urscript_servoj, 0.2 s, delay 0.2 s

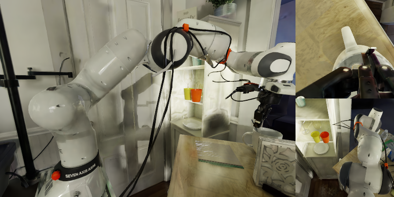R joints -22 51 -2 -57 12 104 64, 711 -272 205, 0 17 -99, 100 0 0, 7. Camera 4 -437 452, 52 83 -20, 84 -54 -3
servoj([-0.3925, 0.8819, -0.0404, -0.9915, 0.2007, 1.8164, 1.1123])
rq_move(235)

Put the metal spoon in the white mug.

servoj([-0.3928, 0.8824, -0.0404, -0.9905, 0.2007, 1.8156, 1.1122])
rq_move(170)
